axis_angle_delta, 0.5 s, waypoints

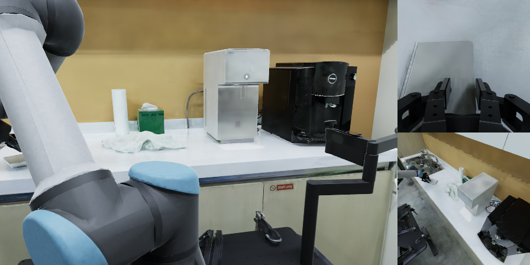R 577 361 42, 38 -64 -66, -88 -48 -4, 30. Camera -484 56 326, 95 -23 -22, -23 -97 0

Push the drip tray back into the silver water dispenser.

position: 0.0 -3.2 10.1; rotation: 0.19 0.04 -0.98 1.2; gripper: 0.0
